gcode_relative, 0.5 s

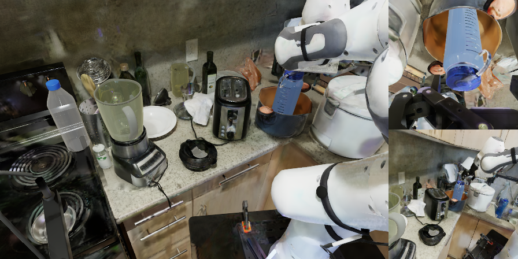R 480 -130 334, 47 -23 -85, 38 92 -3, 88. Camera -254 323 746, 75 -9 -66, -13 -99 0

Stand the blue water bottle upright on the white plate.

G91 G1 X22.3 Y-15.1 Z7.1 A0.0 B-4.5 C0.0 S87.8
